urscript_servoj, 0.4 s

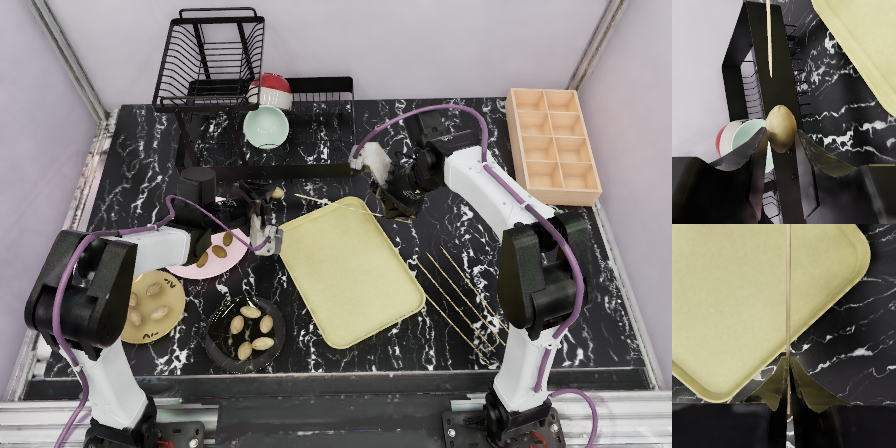R joints 15 108 87 -49 -29 -51, 382 -136 130, 17 56 -81, 95 -30 -1, 2. L joints -17 107 53 24 39 94, 448 93 116, 47 -80 -38, -42 18 -89, 22. Camera -151 -25 956, 53 -1 -85, -4 -100 -1
servoj([0.2635, 1.8831, 1.5218, -0.8471, -0.5096, -0.8901]) # right
rq_move(250) # right
servoj([-0.2915, 1.8682, 0.9310, 0.4178, 0.6829, 1.6353]) # left
rq_move(192) # left

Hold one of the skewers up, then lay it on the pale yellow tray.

servoj([0.2636, 1.8831, 1.5242, -0.8464, -0.4991, -0.8898]) # right
rq_move(255) # right
servoj([-0.3084, 1.8697, 0.9152, 0.4822, 0.6924, 1.6422]) # left
rq_move(197) # left
